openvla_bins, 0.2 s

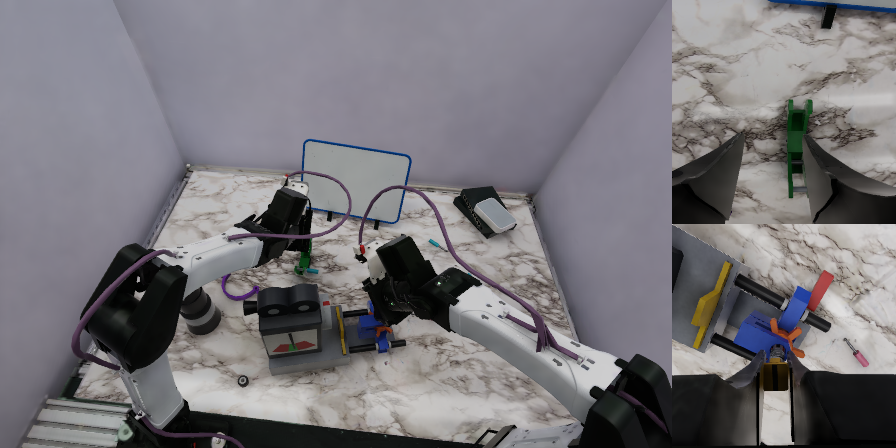R 96 183 740, -35 20 92, 79 -46 40, 19. L -107 30 878, 9 -19 98, 99 13 -7, 52. Camera 810, 3 -63 -78

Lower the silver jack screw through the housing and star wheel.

128 131 132 128 128 128 18 128 128 128 128 128 128 154
